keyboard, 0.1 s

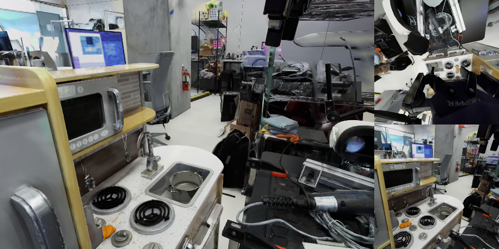R 158 -12 378, -1 98 19, -61 14 -78, 76. Camera 476, 0 34 94, 100 0 0

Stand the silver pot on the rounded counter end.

> a3 f9 w6 q1 x1
